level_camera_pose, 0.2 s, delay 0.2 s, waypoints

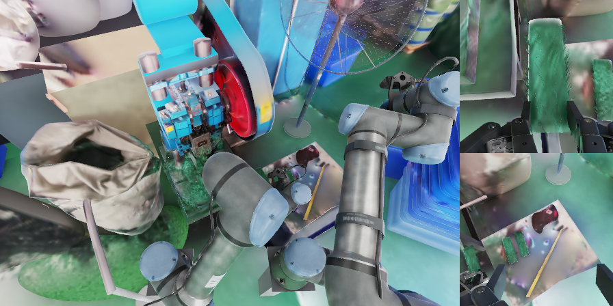R 470 605 545, 0 87 49, 100 0 1, 87. L 203 1065 530, -22 83 50, 92 0 40, 38. Camera 1089, 1 82 57, 100 -1 0
R617651386500587549600500501087 L551766383478583550592500540038

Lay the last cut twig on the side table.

L563795393479580557594501534026
